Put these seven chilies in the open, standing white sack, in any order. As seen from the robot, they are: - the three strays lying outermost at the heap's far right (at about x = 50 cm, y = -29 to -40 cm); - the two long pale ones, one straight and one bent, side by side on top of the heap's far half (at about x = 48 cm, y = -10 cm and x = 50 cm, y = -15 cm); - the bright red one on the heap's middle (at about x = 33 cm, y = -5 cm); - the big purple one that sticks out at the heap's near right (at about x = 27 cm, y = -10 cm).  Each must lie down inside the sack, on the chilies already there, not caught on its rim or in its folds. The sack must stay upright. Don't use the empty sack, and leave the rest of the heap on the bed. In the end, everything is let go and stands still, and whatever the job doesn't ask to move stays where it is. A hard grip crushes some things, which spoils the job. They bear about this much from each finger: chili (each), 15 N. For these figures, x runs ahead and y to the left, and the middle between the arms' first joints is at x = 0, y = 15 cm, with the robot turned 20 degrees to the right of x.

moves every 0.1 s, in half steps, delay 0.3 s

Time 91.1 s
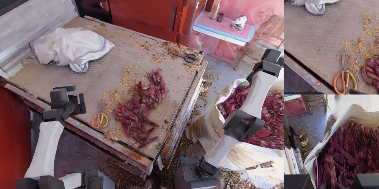C556 R646678386552574543561503421020 L411692358493569572599498512073

R688448468527506455500
R696448472529506449500
R690470480527504445500
R682498486524504445500
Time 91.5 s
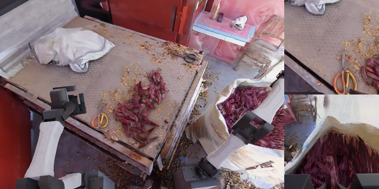C556 R671678374560569540553503415020 L411692358493569572599498512073

R654550497517502455500
R634580507515500458500
R582628498505500476500
R545658487497500490500
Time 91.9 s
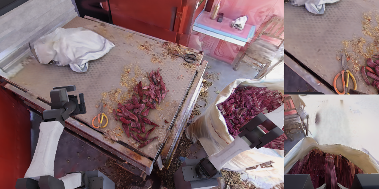C556 R698681364573555540547503412020 L411692358493569572599498512073

R515646481494500501500
R505622481492500504500
R507582490494498501500
R511558499497498498500
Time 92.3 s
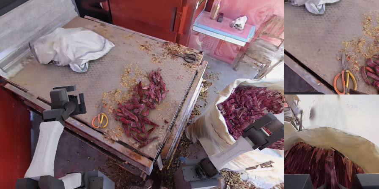C556 R705711359571560537545501411020 L411692358493569572599498512073

R514542505498498496500
R512540504497498498500
R515522507499498494500
R515508507500498493500
